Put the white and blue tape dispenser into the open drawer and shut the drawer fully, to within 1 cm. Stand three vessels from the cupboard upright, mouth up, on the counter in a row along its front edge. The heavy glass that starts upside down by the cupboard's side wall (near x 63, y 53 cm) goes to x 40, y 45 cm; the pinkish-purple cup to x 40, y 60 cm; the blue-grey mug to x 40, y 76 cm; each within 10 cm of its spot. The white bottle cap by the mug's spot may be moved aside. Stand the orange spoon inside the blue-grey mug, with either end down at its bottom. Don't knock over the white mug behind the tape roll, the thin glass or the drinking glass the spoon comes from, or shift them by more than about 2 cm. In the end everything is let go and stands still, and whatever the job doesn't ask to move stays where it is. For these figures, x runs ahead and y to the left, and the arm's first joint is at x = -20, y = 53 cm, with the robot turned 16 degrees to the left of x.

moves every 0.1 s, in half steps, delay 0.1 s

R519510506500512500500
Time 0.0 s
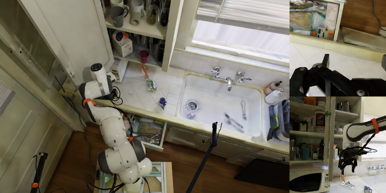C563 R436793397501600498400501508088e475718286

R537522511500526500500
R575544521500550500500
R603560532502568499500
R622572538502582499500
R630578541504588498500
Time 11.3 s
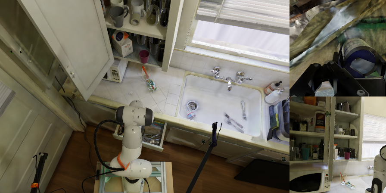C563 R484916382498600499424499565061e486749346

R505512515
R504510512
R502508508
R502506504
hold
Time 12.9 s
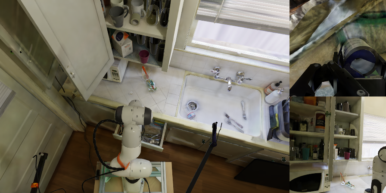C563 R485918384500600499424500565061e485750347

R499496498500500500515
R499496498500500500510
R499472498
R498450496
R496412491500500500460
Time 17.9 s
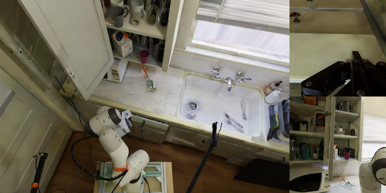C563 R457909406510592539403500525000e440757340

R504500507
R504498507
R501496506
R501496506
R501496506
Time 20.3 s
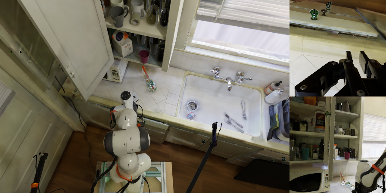C563 R474851407502599517401500513029e480720303

R553394594500510500540
R556398599499512498540
R559400605499512498540
R554398609501514497533
R549396612504516496524
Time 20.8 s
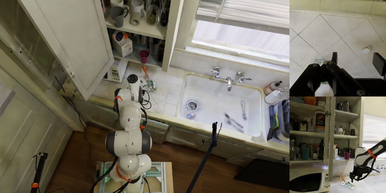C563 R487826428503598521402499521073e481720303

R537388607507518492515
R530382601509522491507
R519374591513526491500
R512368583516530488500
R507364572519534484500
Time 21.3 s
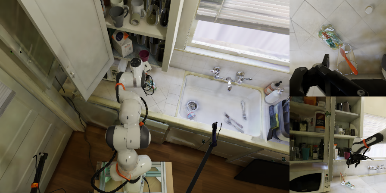C563 R494802447508595530405498530088e480722309

R502360566522536482500
R491358563524536481500
R487358560524534481500
R486378554522532482500
R488396548520530486500
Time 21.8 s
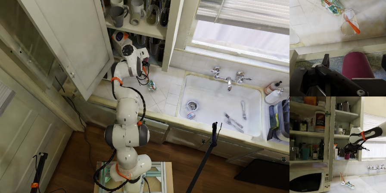C563 R495772459522588543412499547088e479723311

R491432536514524488500
R494458528508520489500
R495484516504514491500
R493498508501510493500
R492506502499508494500
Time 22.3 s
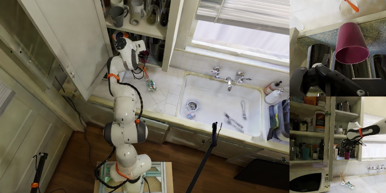C563 R494758465530583548416498555088e477725315

R493508499500508496500
R494510496500508496500
R493510495500508496500
R493510495498506496500
R493508495
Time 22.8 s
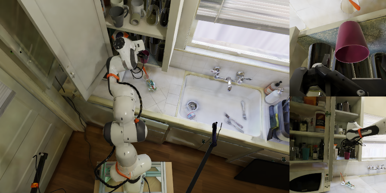C563 R494759466533582547418500557088e476725316

R496504497
hold
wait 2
R506514508
R512526519
R520544530
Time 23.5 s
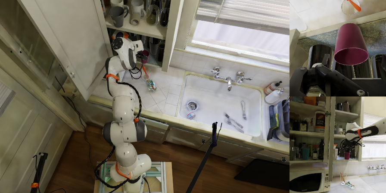C563 R494760466533582546419501558088e476725317

R525556541
R526558547
R525556550505496502500
R521552547506496504500
R520550544505496506500
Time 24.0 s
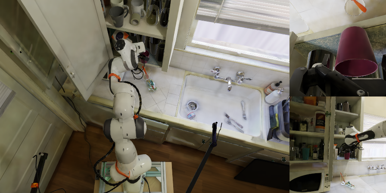C563 R498771471536582544419504559088e475728322

R514540538505496506500
R512532532505496506500
R505518524505494506500
R503508519505494506500
R499500516503494505500
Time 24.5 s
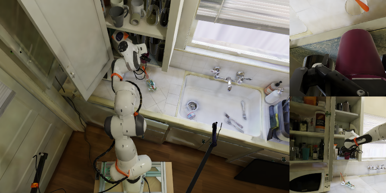C563 R501777475536582545420503560088e475730325

R498498514503494505500
R497498513503494505500
R499498512503494505500
R502498513504496503500
R503500510
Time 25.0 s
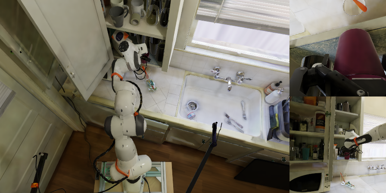C563 R501777475534582546419501558088e475730326

R501500506
R498500505
R499500503
hold
hold
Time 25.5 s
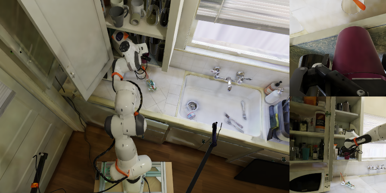C563 R501777476533582547418500558088e475731326

hold
R501500497500500500460
R501500497500500500460
R499500498500500500460
R499500498500500500460
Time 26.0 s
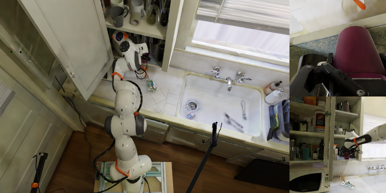C563 R501776477533582547418500558075e475731326

R500504496498500501460
R500504496498500501460
R500504496498500501460
R500504496
R500504496
R500502496
R500502496
R496482493
R495462489
R474452461
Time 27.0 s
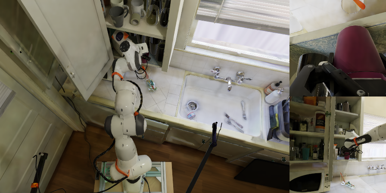C563 R501776477533582547418500558074e475730325

R454446434
R431454402
R423466375
R425494358502506499490
R432518349502508499490
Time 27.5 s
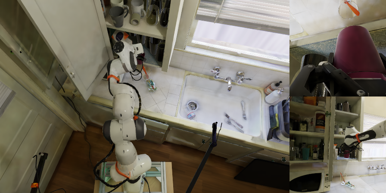C563 R490770465532582546418500557074e476725316

R465570357502516499490
R497612368502524499490
R524646386504528498490
R532660404506530499490
R536664415508530498490
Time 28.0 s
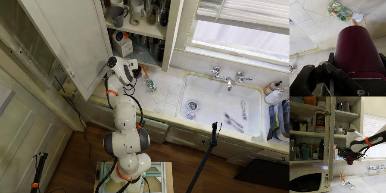C563 R489791444539584538427503568074e479720302

R537660421509530500490
R536656424511528499490
R536654429511528499490
R533654437511528499490
R530658443509526500490
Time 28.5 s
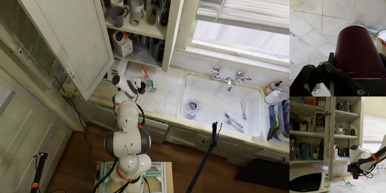C563 R497824429547583530442503581074e480721303

R520652463509520500490
R512644479509514500490
R503636496509508500490
R496630506508504498490
R495610512506500499490
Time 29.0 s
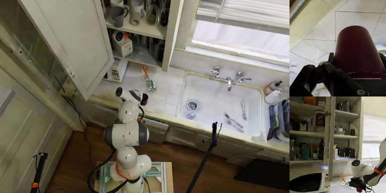C563 R501852421550583526451503587074e478724314

R495592516507498501490
R495564522507498501490
R497544526509498500490
R497524526509498500490
R496510524509498500490
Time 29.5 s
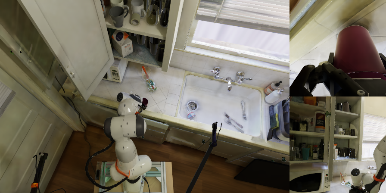C563 R501866421551583525451504587074e475729324

R495500522508498503490
R493502517507498501490
R493502517507498501490
R493502517507498501490
R494502514505498502490
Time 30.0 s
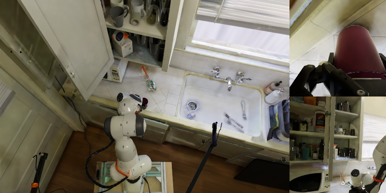C563 R501866422551582527451502587074e475730325

R496500509
R498500505
hold
hold
hold
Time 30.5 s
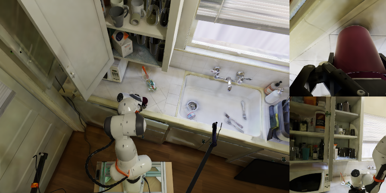C563 R501866423550582528451500587074e475730325

hold
R497500499500500500515
R496500497500500500515
R498500496500500500515
R499498498500500500510
R491480491
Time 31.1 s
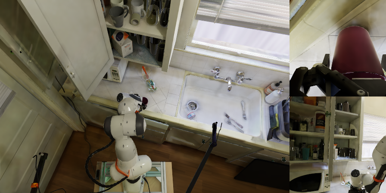C563 R500866424550582528450500587088e475730325

R481462485
R465434475
R453408463
R454386456498502496476
R455374453498502492476
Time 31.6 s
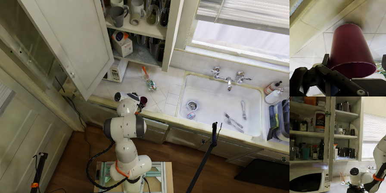C563 R494858424550581531450498586086e475727319

R474354470503502483478
R491338487507502474488
R506328504511502468500
R513322518514500464500
R520320532516498461500
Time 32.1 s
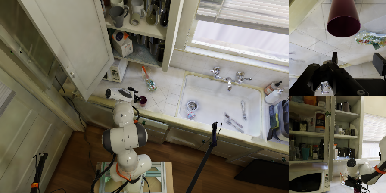C563 R491832426560572536450497587064e477721306

R525324541518498460500
R530330547518496460500
R534338555518496460500
R540350558517494462500
R544358561516492465500
